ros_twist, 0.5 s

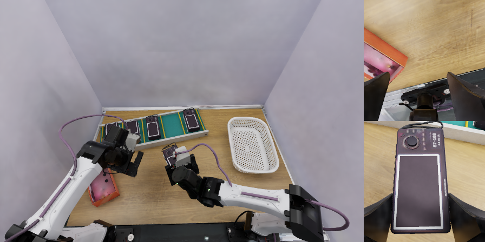R 241 -7 166, 83 33 -45, 39 -92 3, 76. L 235 219 194, 32 -11 -94, -37 -93 -2, 86. Camera -66 -8 887, 62 -3 -78, -5 -100 -1

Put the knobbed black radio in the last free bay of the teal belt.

right_twist: {linear: {x: 0.267, y: 0.027, z: 0.002}, angular: {x: 0.01, y: 0.01, z: -0.24}}
right_gripper: {position: 0.061}
left_twist: {linear: {x: -0.001, y: 0.001, z: 0.000}, angular: {x: -0.01, y: 0.01, z: 0.01}}
left_gripper: {position: 0.086}
